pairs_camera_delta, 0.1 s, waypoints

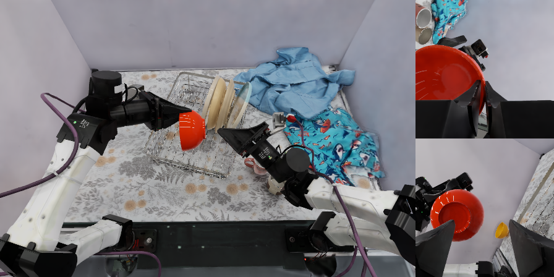R 47 -18 675, -68 -72 17, 14 10 99, 73. L -56 -68 619, 81 -20 55, 11 -87 -48, 6. Camera 849, -2 -51 -86

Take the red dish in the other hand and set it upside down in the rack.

R: position x=-2 y=+2 z=-33 rotation rx=+4.1 ry=-6.3 rz=-0.7 grip=+1 | L: position x=-1 y=+1 z=+3 rotation rx=-0.8 ry=-0.7 rz=+0.2 grip=-6
